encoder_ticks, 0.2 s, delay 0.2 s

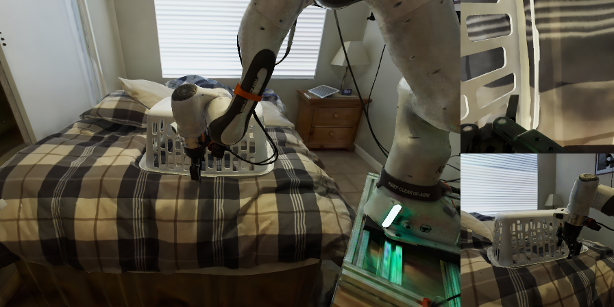R joints 20 34 -6 -116 -40 150 21, 595 105 110, 19 -35 -92, -46 79 -40, 83. Camera 94 671 566, 49 -74 -46, -83 -56 2
2281,2436,1979,728,1596,3752,2292,83

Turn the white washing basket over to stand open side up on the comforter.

2294,2457,1964,747,1575,3760,2310,83
